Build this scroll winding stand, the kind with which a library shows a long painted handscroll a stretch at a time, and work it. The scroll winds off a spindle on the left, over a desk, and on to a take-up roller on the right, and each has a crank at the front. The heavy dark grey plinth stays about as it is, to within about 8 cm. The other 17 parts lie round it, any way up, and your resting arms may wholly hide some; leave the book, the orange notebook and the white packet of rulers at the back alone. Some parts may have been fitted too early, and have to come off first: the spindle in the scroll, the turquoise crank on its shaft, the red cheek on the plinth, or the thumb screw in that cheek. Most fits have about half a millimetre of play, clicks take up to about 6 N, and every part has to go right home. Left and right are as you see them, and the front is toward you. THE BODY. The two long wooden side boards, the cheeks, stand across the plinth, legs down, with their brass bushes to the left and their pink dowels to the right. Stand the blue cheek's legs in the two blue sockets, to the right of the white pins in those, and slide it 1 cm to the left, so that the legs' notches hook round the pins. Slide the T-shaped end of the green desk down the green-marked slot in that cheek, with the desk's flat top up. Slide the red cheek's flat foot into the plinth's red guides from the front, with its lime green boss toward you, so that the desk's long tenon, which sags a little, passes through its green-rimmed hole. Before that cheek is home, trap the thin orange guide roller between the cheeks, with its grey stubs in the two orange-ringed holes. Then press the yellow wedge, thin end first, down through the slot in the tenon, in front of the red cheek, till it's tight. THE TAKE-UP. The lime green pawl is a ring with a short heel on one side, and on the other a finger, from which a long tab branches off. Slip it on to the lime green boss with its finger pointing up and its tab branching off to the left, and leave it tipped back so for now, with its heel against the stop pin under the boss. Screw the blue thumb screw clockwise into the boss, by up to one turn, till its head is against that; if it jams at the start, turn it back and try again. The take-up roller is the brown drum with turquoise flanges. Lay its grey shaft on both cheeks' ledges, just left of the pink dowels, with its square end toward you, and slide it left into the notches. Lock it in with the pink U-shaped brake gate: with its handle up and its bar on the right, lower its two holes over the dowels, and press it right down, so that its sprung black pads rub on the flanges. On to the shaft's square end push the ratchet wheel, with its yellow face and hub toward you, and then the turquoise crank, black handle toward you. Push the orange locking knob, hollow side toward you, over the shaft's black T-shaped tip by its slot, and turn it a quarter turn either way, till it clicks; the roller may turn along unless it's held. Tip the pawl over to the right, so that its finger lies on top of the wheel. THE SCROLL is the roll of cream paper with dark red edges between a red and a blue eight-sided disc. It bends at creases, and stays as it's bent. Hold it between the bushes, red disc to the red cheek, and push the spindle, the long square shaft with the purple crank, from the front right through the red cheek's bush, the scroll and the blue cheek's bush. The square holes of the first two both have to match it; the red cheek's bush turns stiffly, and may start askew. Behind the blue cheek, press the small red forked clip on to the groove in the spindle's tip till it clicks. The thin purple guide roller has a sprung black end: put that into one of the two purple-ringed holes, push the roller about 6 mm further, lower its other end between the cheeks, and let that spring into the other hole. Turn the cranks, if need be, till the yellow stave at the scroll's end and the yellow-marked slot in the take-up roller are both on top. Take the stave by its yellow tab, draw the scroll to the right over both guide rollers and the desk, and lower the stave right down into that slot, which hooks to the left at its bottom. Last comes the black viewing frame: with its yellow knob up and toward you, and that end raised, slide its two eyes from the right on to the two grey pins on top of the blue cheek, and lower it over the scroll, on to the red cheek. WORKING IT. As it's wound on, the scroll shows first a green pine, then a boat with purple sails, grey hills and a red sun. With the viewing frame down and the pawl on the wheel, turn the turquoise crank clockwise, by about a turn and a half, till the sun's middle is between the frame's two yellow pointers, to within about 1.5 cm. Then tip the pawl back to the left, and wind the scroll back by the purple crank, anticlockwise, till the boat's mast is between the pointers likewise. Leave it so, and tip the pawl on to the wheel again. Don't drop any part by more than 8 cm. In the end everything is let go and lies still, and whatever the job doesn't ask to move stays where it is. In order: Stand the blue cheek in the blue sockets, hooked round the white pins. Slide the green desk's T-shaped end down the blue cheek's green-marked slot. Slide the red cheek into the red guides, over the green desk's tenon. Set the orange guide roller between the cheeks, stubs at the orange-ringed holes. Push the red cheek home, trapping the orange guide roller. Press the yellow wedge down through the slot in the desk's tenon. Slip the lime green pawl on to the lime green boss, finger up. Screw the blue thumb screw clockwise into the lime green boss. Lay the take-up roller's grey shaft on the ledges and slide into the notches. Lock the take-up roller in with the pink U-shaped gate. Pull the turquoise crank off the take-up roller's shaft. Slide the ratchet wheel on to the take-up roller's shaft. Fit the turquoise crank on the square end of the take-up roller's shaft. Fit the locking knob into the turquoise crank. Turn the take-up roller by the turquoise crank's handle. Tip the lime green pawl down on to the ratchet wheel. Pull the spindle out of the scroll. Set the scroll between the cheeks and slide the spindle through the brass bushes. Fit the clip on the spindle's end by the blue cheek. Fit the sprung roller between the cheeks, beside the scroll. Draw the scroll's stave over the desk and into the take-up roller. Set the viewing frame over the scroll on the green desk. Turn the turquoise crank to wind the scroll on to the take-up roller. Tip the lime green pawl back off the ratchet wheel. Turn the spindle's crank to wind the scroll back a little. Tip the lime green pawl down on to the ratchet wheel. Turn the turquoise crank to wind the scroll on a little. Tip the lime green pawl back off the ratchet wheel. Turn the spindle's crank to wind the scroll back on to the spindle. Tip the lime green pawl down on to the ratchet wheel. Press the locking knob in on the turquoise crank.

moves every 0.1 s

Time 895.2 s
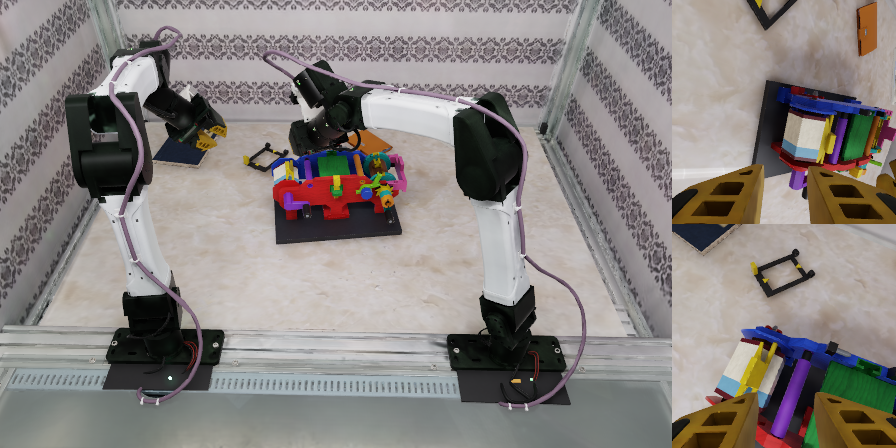C544 R480659478465572561588503547028 L437658479553578534574438526020

R488511498494530493500 L498500501
R497511499496525494500 L498500500
R503513498497521494500
R505512499498518495500
